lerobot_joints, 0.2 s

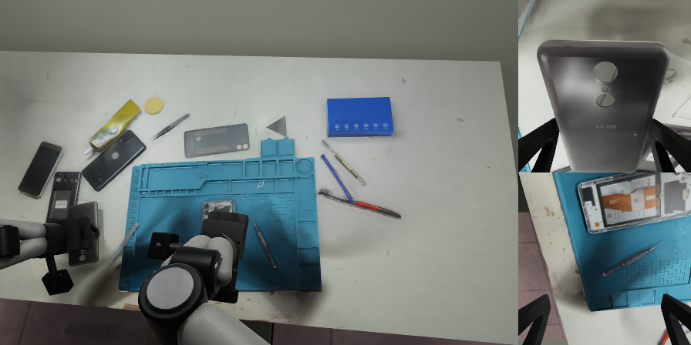R joints -54 74 -74 -141 -5 59 -57, 304 -190 166, 0 -1 -100, 100 -4 0, 89. L joints -54 60 -88 -111 -58 -9 -49, 328 180 39, 16 4 -99, -27 96 -1, 70. Camera 277 -301 760, 30 12 -95, 9 -99 -9
{"right_j1.pos": -54.1, "right_j2.pos": 74.0, "right_j3.pos": -73.9, "right_j4.pos": -141.5, "right_j5.pos": -5.5, "right_j6.pos": 59.2, "right_j7.pos": -57.2, "right_grip.pos": 99, "left_j1.pos": -53.9, "left_j2.pos": 60.1, "left_j3.pos": -88.3, "left_j4.pos": -110.7, "left_j5.pos": -57.6, "left_j6.pos": -9.5, "left_j7.pos": -49.1, "left_grip.pos": 78}

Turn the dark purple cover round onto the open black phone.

{"right_j1.pos": -54.1, "right_j2.pos": 74.0, "right_j3.pos": -73.9, "right_j4.pos": -141.5, "right_j5.pos": -5.5, "right_j6.pos": 59.2, "right_j7.pos": -57.2, "right_grip.pos": 99, "left_j1.pos": -52.3, "left_j2.pos": 61.4, "left_j3.pos": -86.3, "left_j4.pos": -114.3, "left_j5.pos": -47.1, "left_j6.pos": 6.7, "left_j7.pos": -55.4, "left_grip.pos": 71}
